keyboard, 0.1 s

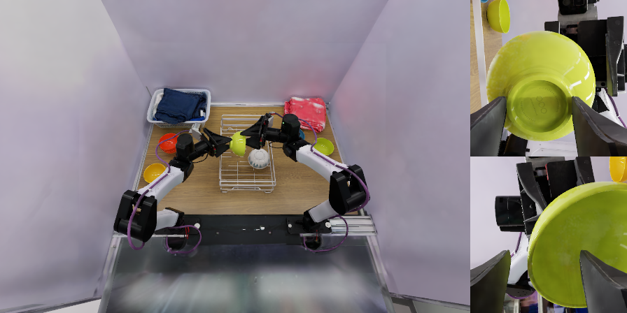R 44 665 473, -96 10 26, 8 99 -6, 56. L -26 701 469, 79 10 61, 11 -99 2, 52. Camera 952, 1 87 49, 100 -1 0

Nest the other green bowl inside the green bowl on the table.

R> f1 x1 L> x41
